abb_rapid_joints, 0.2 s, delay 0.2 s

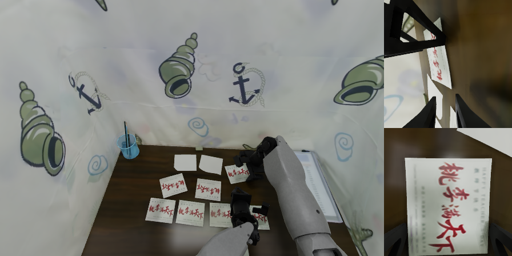R joints -17 -8 5 72 61 10 88, 591 -178 17, -2 35 -94, 98 20 6, 90. L joints 3 8 -54 -87 -76 46 20, 485 -128 40, 86 -10 -50, -50 6 -87, 21. Torso joints -231. Base. Camera 160 60 808, 66 0 -75, 1 -100 0
T_ROB_R: MoveAbsJ [-16.7,-7.7,5.1,71.6,61.3,10.5,87.7], vmax, fine, tool0;
T_ROB_R: g_MoveTo 90.0;
T_ROB_L: MoveAbsJ [3.5,7.9,-54.3,-87.1,-75.7,46.4,19.7], vmax, fine, tool0;
T_ROB_L: g_MoveTo 20.7;
Set_torso [-230.9];
Set_base [0.0,0.0,0.0];

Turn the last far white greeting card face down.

T_ROB_R: MoveAbsJ [-17.9,-9.0,7.1,70.0,59.5,9.8,86.6], vmax, fine, tool0;
T_ROB_L: g_MoveTo 21.6;
Set_base [-0.1,0.1,0.0];
